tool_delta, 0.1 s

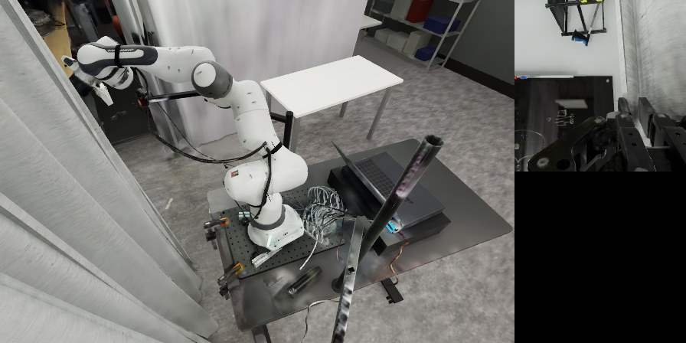R -745 556 789, -69 55 -47, 55 -3 -83, 15. Camera 957, 0 74 67, 100 0 0

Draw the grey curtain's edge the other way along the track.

R489475474508504501485
